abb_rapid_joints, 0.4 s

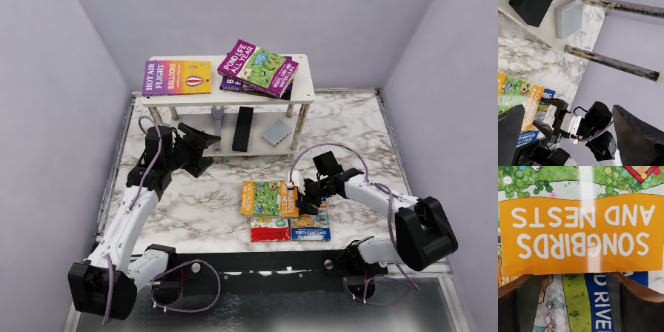R joints 22 78 39 -29 -35 -55, 205 -139 43, 3 65 -76, 100 -9 -4, 65. L joints -12 61 52 -20 21 -76, 304 150 246, 71 -51 -48, 36 -31 88, 87. Camera -146 52 945, 49 -2 -87, -3 -100 0
T_ROB_R: MoveAbsJ [22.0,78.2,38.6,-29.4,-35.2,-55.1], vmax, fine, tool0;
T_ROB_R: g_MoveTo 64.8;
T_ROB_L: MoveAbsJ [-12.0,61.2,51.6,-20.1,20.9,-76.3], vmax, fine, tool0;
T_ROB_L: g_MoveTo 86.5;

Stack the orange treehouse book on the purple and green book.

T_ROB_R: MoveAbsJ [22.7,79.0,39.7,-27.7,-35.3,-54.5], vmax, fine, tool0;
T_ROB_R: g_MoveTo 65.2;
T_ROB_L: MoveAbsJ [-10.1,69.2,44.1,-13.5,44.5,-58.0], vmax, fine, tool0;
T_ROB_L: g_MoveTo 87.0;
